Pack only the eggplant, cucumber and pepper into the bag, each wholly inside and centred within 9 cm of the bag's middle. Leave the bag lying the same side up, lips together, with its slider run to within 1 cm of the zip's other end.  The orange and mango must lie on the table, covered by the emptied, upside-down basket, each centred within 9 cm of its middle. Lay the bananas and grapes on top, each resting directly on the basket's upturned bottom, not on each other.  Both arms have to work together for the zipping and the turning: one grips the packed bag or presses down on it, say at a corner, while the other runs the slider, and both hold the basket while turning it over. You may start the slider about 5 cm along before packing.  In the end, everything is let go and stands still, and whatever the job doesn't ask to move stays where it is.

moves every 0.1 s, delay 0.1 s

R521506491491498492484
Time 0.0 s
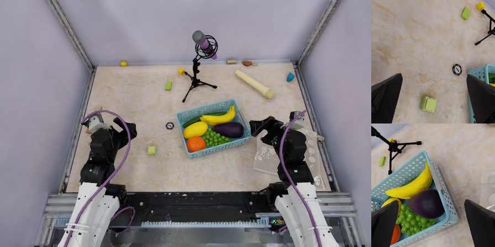C561 R568699355489526596586552496088 L431700353497539592582448525087

R542513482483497484484
R560516475475495478473 L521502502491502504489
R558511471474490475484 L542504504481505508489
R549513468472483475474 L559503506473506511481
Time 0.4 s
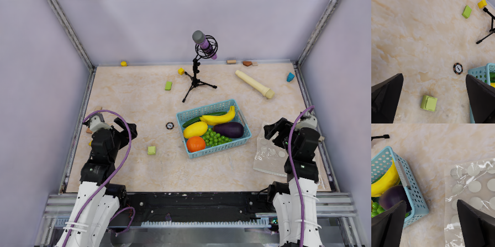C561 R587704350502547588591535479057 L438702353502546589585453523077

R546516466471480474484 L555500508472502514489
R550515465471481473473 L545501507473497515481
R554513466471482473484 L542503504473496516489
R558511467472483472474 L544500501474498515481
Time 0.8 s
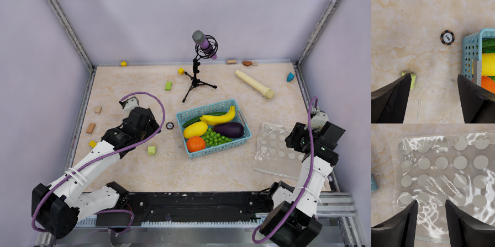C561 R604712340505573569598509483026 L460704357502573569593474526055

R564510467471485470484 L546502498472500516488
R563514468473487472478 L543506496474500515484
R561517469476489474489 L540510493475501515492
R554524472484492480495 L532517489482500511495
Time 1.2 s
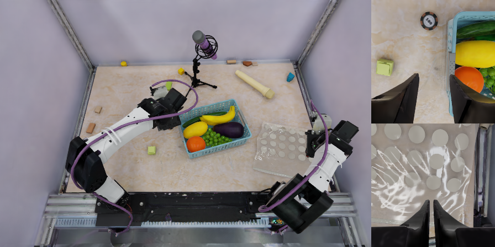C561 R620720331516587547599485495000 L480706361494587549596492526037

R549530477492494485500 L527521488489499507500
R542539478497496491500 L512514488494498504500
R537544480499496494500 L503503492498497502500
R527528492502495494500 L498494498500497501500
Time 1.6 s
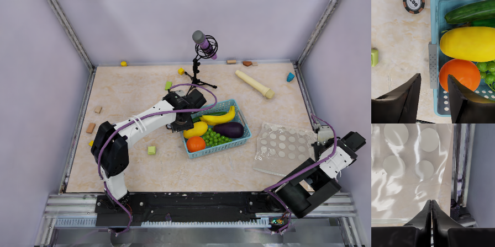C561 R632732321522590538597477498000 L487714358489591539597501526037

R518510503504494494500 L497492499
R511496510505494494500 L497492499
R508493510505496496500 L497493499
R504495507504497498500 L497494499
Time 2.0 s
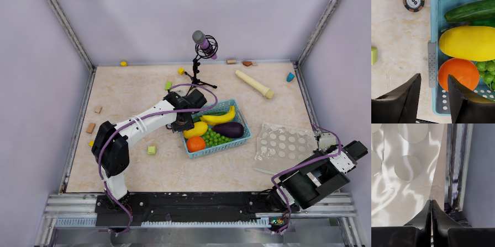C561 R636736320524589539596473501000 L487713358489591539596500527037

R502496506503498499500 L497496499
R501496504503498499500 L497498500
R501497502 L498499500
R501497501 L499499501
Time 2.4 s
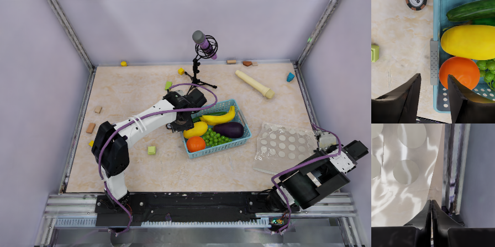C561 R637736322524588542596473502000 L487712358488591538596501528037

R501498500 L499499501
R501498500
R501498500
hold
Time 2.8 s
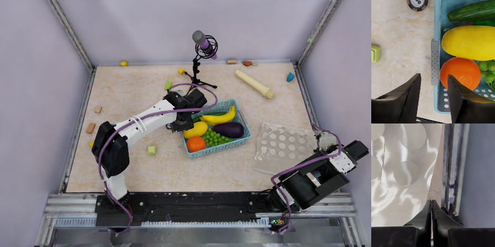C561 R637735322524587543596472502000 L486712358487591539596502528037

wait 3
R501502500 L500509501
R502503501 L500517500
R502503502 L500518500
R501504502 L501518501
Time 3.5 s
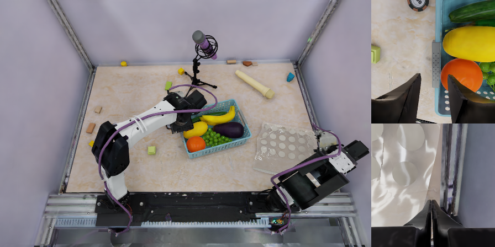C561 R637735322525587543596471502000 L486715357486591538596503528037

R501506502 L504515504
R500506502 L504516503
R500507502 L503515503
R499507501 L502512503
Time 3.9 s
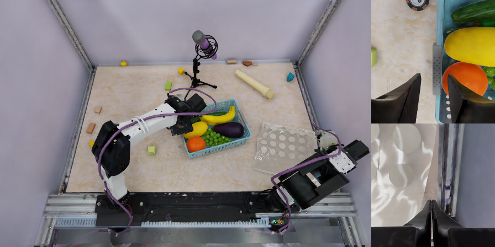C561 R638735323526586544595470502000 L486719357486591539596503528037

R499507502 L502511503
R499508502 L502512502
R499508503 L501514501
R499508503 L501515501
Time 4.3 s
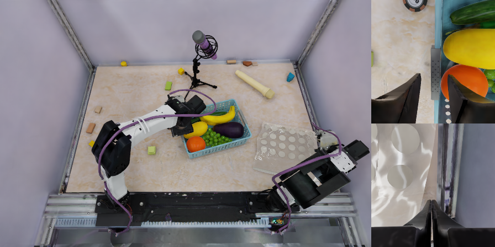C561 R639735323526586544595470502000 L486721357487591540596502528037

R498507502 L501512501
R498507501498501502500 L502509502500500499488
R497506501498501502500 L501508502500500500488
R497506501498501503500 L501508501499500500491
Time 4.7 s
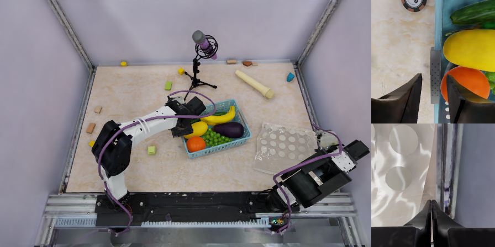C561 R639736323526586544595470502000 L486722358488591540596501528025

R497506501498501502500 L500508500
R498505500 L500508500
R500502499 L500508500
L500507500499500500488
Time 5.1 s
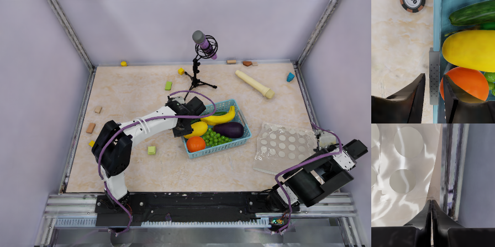C561 R638737324524587543596472502000 L486723358488591540596501528025

L500505500499500500488
L500503500499500500491
hold
hold
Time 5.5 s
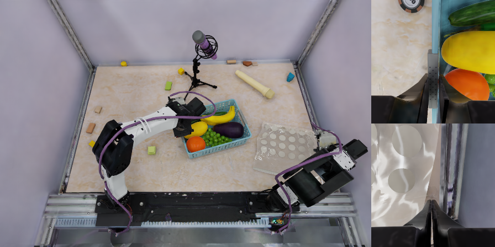C561 R638737323525587542596472502000 L487724358488591540596501528013

hold
L500500499499501500488
L500499498499501500488
L500499498499500500489
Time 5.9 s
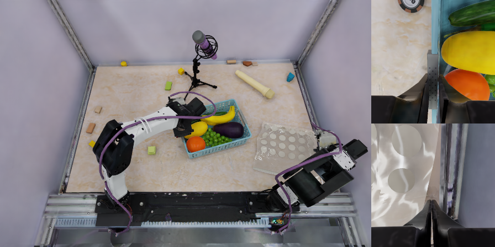C561 R638737323525587542596472502000 L487724358488591540596501528012

L500499498499501500489
L500499499499500500489
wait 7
R500502501
R500505501
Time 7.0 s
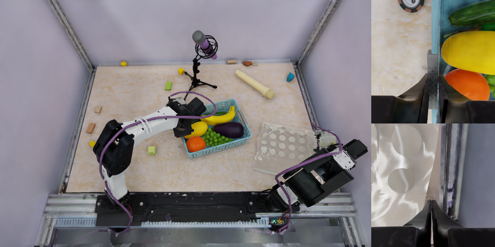C561 R638737323525587542596472502000 L487724358487591540596501528012

R500507500
R499508500
R498509499
R496510498
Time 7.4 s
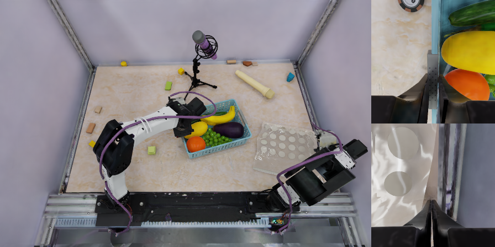C561 R639738324526587542596471501000 L487724358488591539596501528012

R496511498
R496511498
R497511499
R496512498
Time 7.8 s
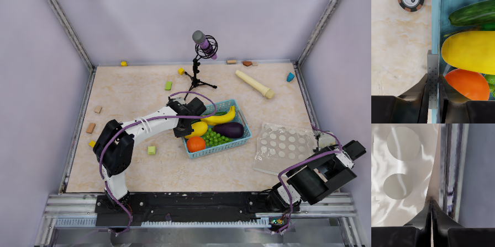C561 R640739324526586543595470501000 L487724358488591539596501528012

R494512497
R492512496499500503500
R500500500500500500500
R500500500
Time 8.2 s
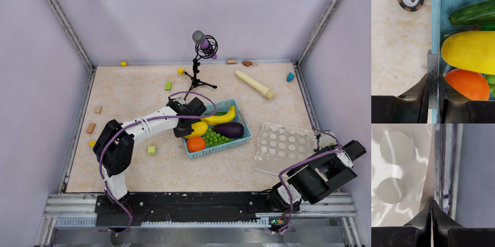C561 R641739325528585544595468501000 L487724358488591539596501528012

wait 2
L500497500500501502490
L501493500500501503490
L500490502500501504490
L498490504500501505490
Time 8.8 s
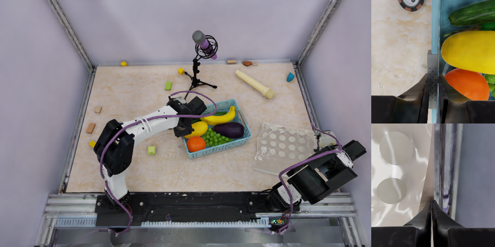C561 R641739325528585544595468501000 L487723358487591538596502528012

R498499500499500503500 L492493510500504504490
R497497500498500505500 L485495515501506504490
R489497501498500505500 L476498522501510503490
R481497502499500504500 L468499527501512503490
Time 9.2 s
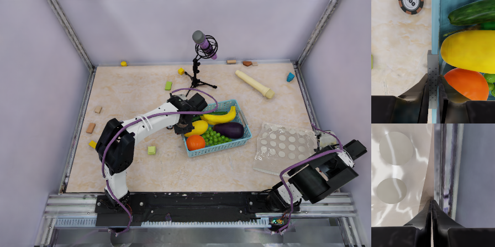C561 R641740325526587543596471501000 L486721361488592538597504523012

R471497503 L459499529502513503490
R464497501 L453498528503512503490
R470499497 L461496519503509503490
R469502493499503502500 L461494517504508503490
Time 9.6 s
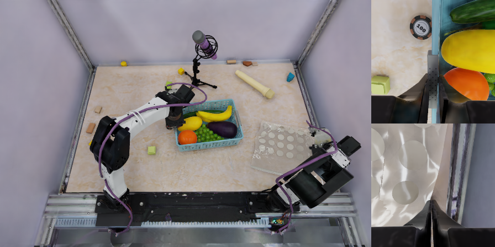C561 R633738328524586544596471504000 L476722369492593537599503512012

R468504492498504502500 L461494517504508503490
R472505492498503502500 L468495513504506502490
R469504492498503502500 L466494513505505503490
R468506490498504502500 L467494513505504502490
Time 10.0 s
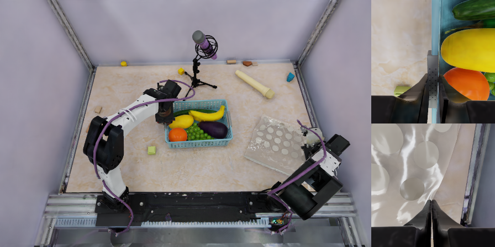C561 R627737328525586544595470504000 L468722372495593536600504506012

R461507487498504503500 L470496511506503501490
R458507487498503503500 L473496510506502501490
R459507483498504503500 L480498507506500500490
R459509481497505504500 L487499507506500500490
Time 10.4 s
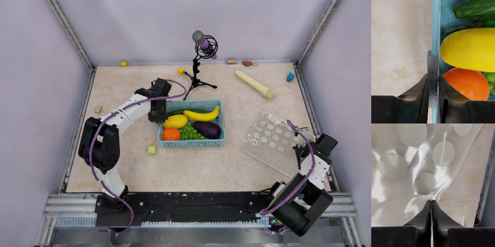C561 R616737328525585546595469505000 L461723374497593536600502502012

R460510479496505503500 L490499506506499500490
R461511477496506504500 L492499506506499500490
R472511479495506503500 L492499506506498501514
R484511480495507503500 L492498506506498501500
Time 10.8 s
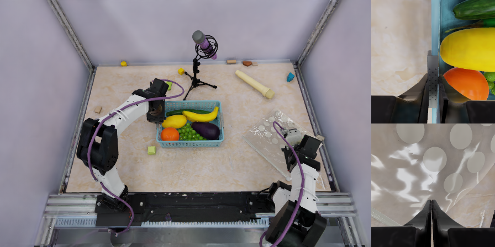C561 R605736326524584548595470506000 L461723374499593536600501500012

R494511483495507503500 L492498506506497501500
R498510486496506502500 L493497508506497500492
R499510489496504501500 L495494509507497500490
R498510489496504502500 L498492510507497500493
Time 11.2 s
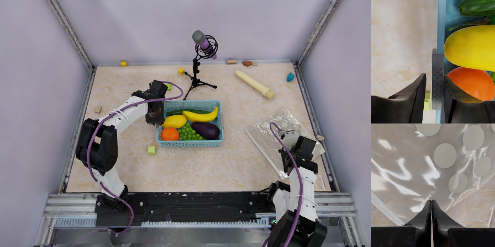C561 R604736325524585546596471504000 L459725373498593537600502500017

R498510489496503501500 L498494508505497500500
R498508490497502501500 L498496506503498500500
R498507491497501501500 L499499503
R500492494497501502500 L499500502501499500515
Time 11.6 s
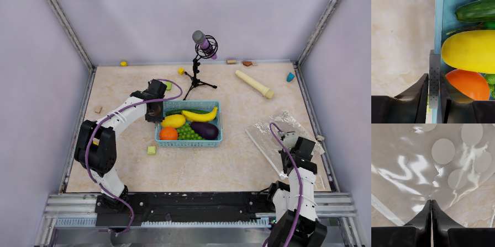C561 R604738323525586545596471502000 L459723375498591540600502501016

R502478496497500502500 L500500501500499500515
R507472508 L502485499500499500510
R514468524501498501500 L505471496
R518469536505497499500 L506463495
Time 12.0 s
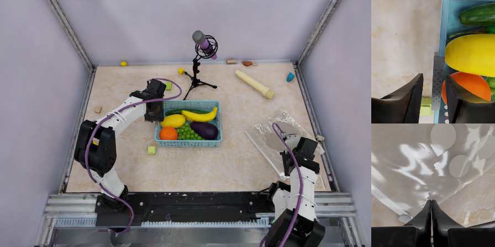C561 R604736320523590536597475500000 L458721376496591541600503503031

R524472547508496499500 L512461492499503498500
R528474557510495498500 L515468485498506499500
R532472567513495497500 L518476480497508500500
R535472573514495496500 L528485477497512499494
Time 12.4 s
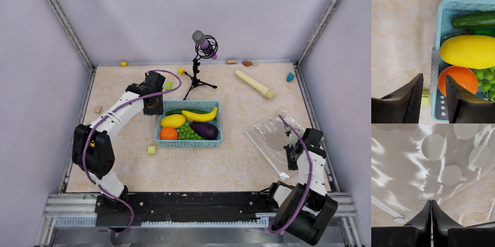C561 R608736326518594529598481500000 L460710377498589545600501502031

R528473560515495495500 L522491481497510499494
R529473561515495495500 L527493481499513499500
R529474560515495496500 L530495481500515498500
R533474568513495497500 L538495478501519498495
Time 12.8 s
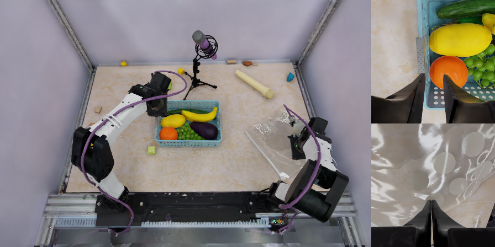C561 R613735335517594531598483500000 L467707373502589546600501494025

R535475571513495497500 L542497476502521497495
R534475571513495497500 L542499478502521497500
R534476569514495497500 L544501479502522496495
R535477568513496497500 L546500479503523496495
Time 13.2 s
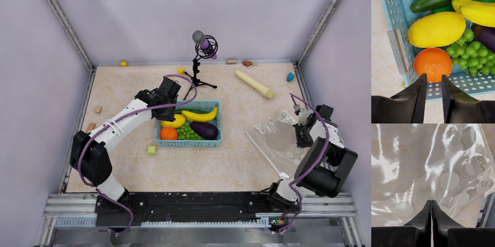C561 R620734349514594531599485500000 L477706367511586549597500477019

R534478564513496497500 L545500480503522496500
R536483562512496496500 L547499478503523495500
R537489559511495496500 L550497478504524495500
R534490552511495496500 L544498480503522495500
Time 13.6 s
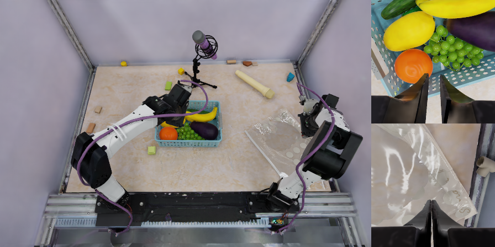C561 R628735360513594532599486499000 L489705362522584550592500460016

R526487543511495495500 L547498478503523495493
R518481534512495495500 L547499478503524496493
R514476532512494494500 L544500479503522496500
R514476532512494494500 L547501477503524496500
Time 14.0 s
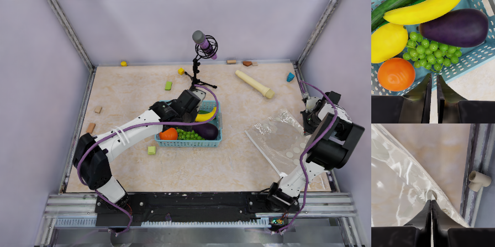C561 R631738363512594531599488499000 L500703357534580549583499444008

R514476531512494494500 L549502477503524496500
R513476531512495494500 L546504479502522497500
R512479528511495495500 L549510477502522498493
R508485520508497496500 L552514477502522498493
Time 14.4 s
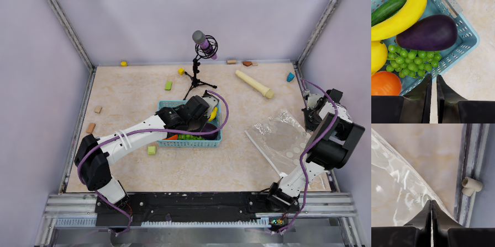C561 R634734369514591538599484501000 L510702352544577547573500432003

R503492510505498498500 L551515479502520498500
R500497503 L553516478501518497500
L554517478501516496500
R499499498 L556518478500515496500
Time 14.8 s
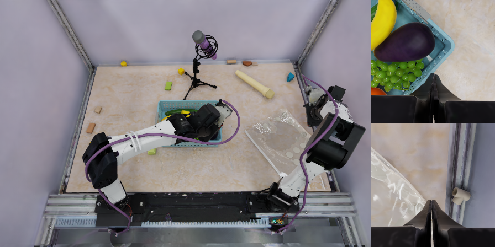C561 R635732372515589542598483502000 L521706347550576543563502423000

R499499498 L557520476500515495500
R498499498 L557521476500514495500
R499499498 L556521476500514495500
R499499498 L545515481500512496500
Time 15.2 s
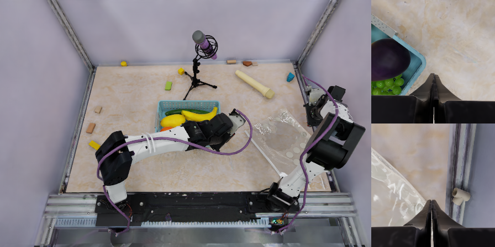C561 R635732372515589542598483502000 L533713341555574538556502417000

R499499498 L542517485500510496500
R499499498 L538520488500509496500
R499500498 L539523489500509496500
R498502497 L534521488499508498500
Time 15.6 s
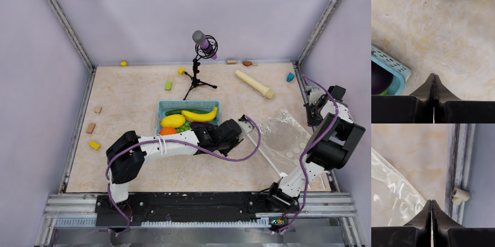C561 R635731372515589543598482502000 L541718340558573537553502415000

R498503497 L529519489499508498500
R498503497 L527515491499507497500
R498503497 L525514493499506497500
R499503497 L523516492499506498500
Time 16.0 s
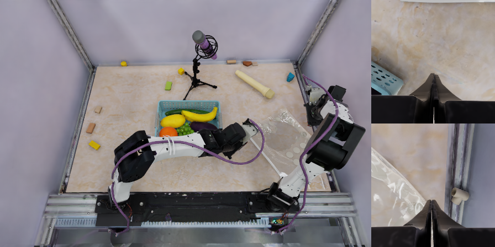C561 R635731372515589543598482502000 L545722340558572537552502414000

R499502498 L522516491499506499500
L520515491499506499500
L520514491499506498500
L520514491499506498500
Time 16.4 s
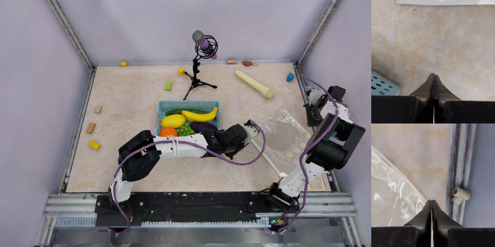C561 R635731371515589542598482502000 L546725340558572537552502414000

L519513491499506499500
L517513490498506499500
L516510490498506499500
L515508490498506499500
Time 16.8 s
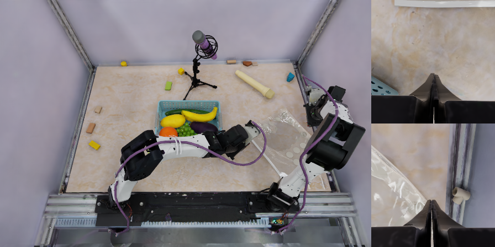C561 R635731371515589542598482502000 L548727340559572537552501414000

L515507489498506499500
L514507489498506499500
L512508490499506500500
L507506491499505500500
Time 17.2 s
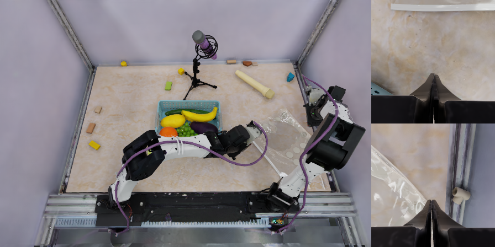C561 R635731371515589542598482502000 L550728339560572534549500413000

L504502496
L502498500
L501497501
L500498502
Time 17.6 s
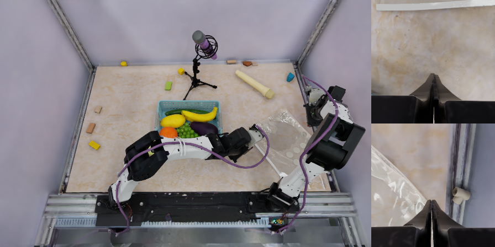C561 R635731371515589542598482502000 L551729337561572532546500411000

L499499502
L499499502
L499499502
L499499502
L499499502
hold
R509500497499500496500 L503499515500503499500
R518499495499500492500 L506500529501507499500
R526499493500500488500 L509501540501510498500
